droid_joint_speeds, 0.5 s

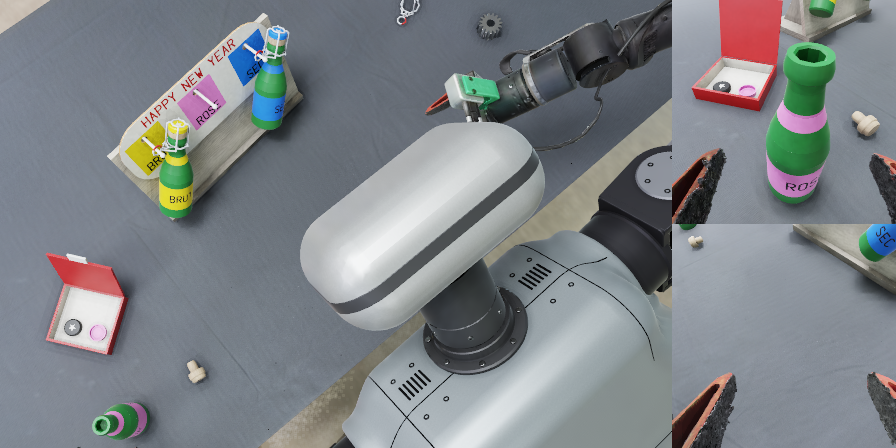R joints 10 89 -30 -26 -20 6, 260 -230 187, 34 73 -59, 85 -51 -14, 68. L joints 34 82 -67 37 -49 3, 218 443 108, 70 -61 -37, -65 -76 2, 78. Camera 90 121 1064, 18 -15 -97, -64 -76 0

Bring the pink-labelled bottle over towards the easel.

[0.08, -0.20, 0.18, -0.24, -0.27, 0.20, 0.19, 0.08, 0.07, -0.09, 0.00, -0.11, 0.08, 0.07]
